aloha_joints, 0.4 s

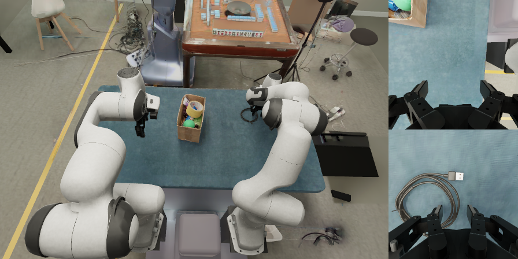R joints -19 40 7 -101 -7 140 -48, 641 -391 30, -1 0 -100, -8 -100 0, 42. L joints 0 -40 0 -153 0 112 45, 330 250 313, -2 0 -100, -100 1 2, 85. Camera -199 33 1148, 53 -1 -85, 2 -100 3
[-0.003, -0.701, -0.002, -2.666, 0.001, 1.952, 0.791, 1.00, -0.329, 0.707, 0.122, -1.763, -0.129, 2.450, -0.842, 0.49]

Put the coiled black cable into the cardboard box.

[-0.003, -0.701, -0.002, -2.666, 0.001, 1.952, 0.791, 1.00, -0.328, 0.729, 0.119, -1.754, -0.132, 2.464, -0.841, 0.02]
